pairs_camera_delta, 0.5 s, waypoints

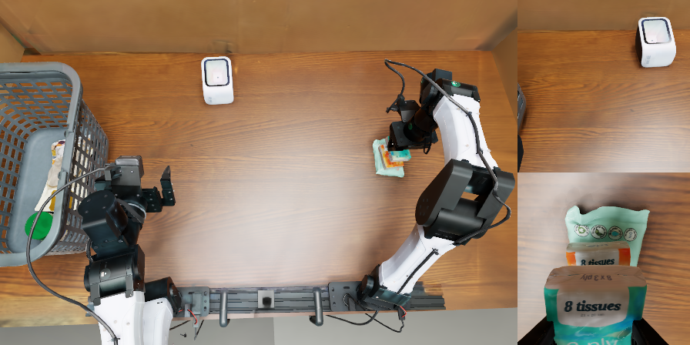R 379 -71 876, -1 33 94, 100 -8 4, 42. L -249 -3 700, -4 -71 70, 100 -3 3, 98. Camera 896, 2 -32 -95

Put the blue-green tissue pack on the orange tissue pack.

R: position x=+3 y=+10 z=+23 rotation rx=+0.0 ry=-0.6 rz=-0.9 grip=-4 | L: position x=+1 y=+0 z=+0 rotation rx=+0.0 ry=+0.2 rz=+0.2 grip=+1
